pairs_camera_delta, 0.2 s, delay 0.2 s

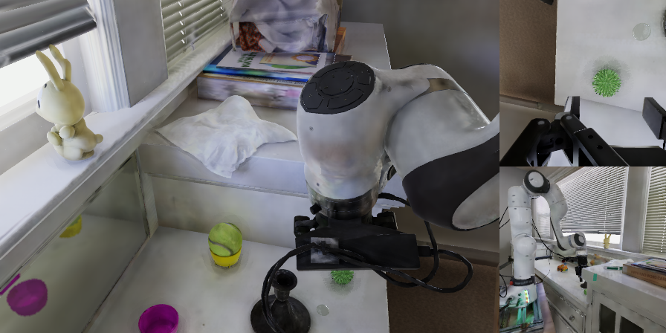R 151 137 640, 20 62 76, -98 8 19, 65. Camera 546, 0 -85 -52

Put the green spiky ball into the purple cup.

position x=-2 y=+5 z=+5 rotation rx=-0.2 ry=+0.3 rz=+0.0 grip=+1
